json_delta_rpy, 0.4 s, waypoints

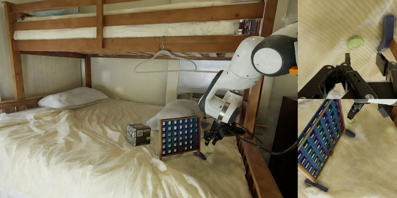R 584 -310 171, 33 -11 -94, 43 90 4, 47. Camera 193 593 609, 70 -68 -20, -69 -72 4

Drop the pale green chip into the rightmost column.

{"arm": {"position": {"x": 1.4, "y": -6.5, "z": -33.8}, "rotation": {"roll": -7.8, "pitch": 0.5, "yaw": 6.2}}}
